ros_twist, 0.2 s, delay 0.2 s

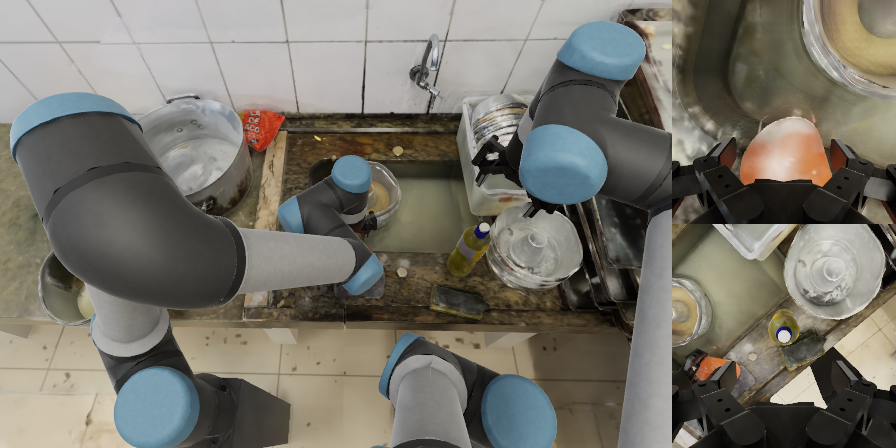R 334 -287 326, 1 -1 -100, -68 -73 0, 85. L 401 -15 11, -1 4 -100, 34 -94 -4, 85. Camera -29 -19 885, 48 3 -88, 2 -100 -2

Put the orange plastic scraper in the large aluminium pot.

right_twist: {linear: {x: 0.000, y: 0.000, z: 0.000}, angular: {x: 0.00, y: 0.00, z: 0.00}}
right_gripper: {position: 0.085}
left_twist: {linear: {x: -0.004, y: 0.001, z: 0.003}, angular: {x: 0.00, y: 0.00, z: 0.00}}
left_gripper: {position: 0.085}
